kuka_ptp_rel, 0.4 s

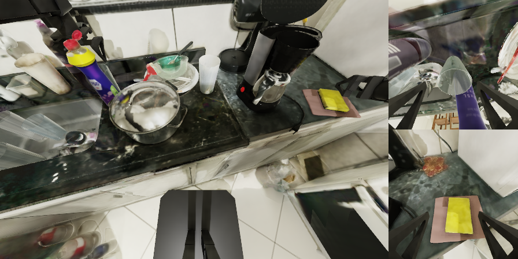R joints -7 53 -11 -88 -51 -1 49, 579 -558 269, 81 -13 -57, -16 -99 0, 99. L joints 97 -41 -115 49 110 8 -79, 690 423 308, -1 0 -100, 7 -100 0, 99. Torso joints 12. Base. Camera 217 24 579, 51 0 -86, 0 -100 0

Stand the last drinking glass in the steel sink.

R: GRIP(100.0)
L: PTP_REL {A1 -3.25, A2 0.00, A3 -0.19, A4 1.54, A5 -0.72, A6 -0.89, A7 4.17}
L: GRIP(99.9)
